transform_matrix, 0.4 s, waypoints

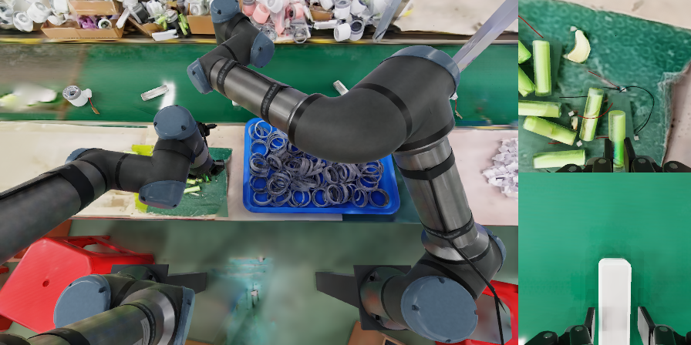R 683 89 20, 0 -1 -100, 0 -100 1, 42. L 334 167 42, 0 0 -100, 18 -98 0, 14. Camera 76 -1 755, 36 1 -93, 0 -100 -1
right matrix: 1.000 0.000 -0.002 0.683 0.000 -1.000 -0.008 0.089 -0.002 0.008 -1.000 0.020; gripper: 0.042
left matrix: 0.983 0.182 -0.004 0.334 0.182 -0.983 -0.002 0.167 -0.005 0.001 -1.000 0.042; gripper: 0.014

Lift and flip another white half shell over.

right matrix: 0.988 0.157 0.001 0.679 0.157 -0.988 0.001 -0.028 0.001 -0.001 -1.000 0.082
left matrix: 0.947 -0.322 -0.006 0.460 -0.322 -0.947 0.001 0.277 -0.006 0.001 -1.000 0.083; gripper: 0.000
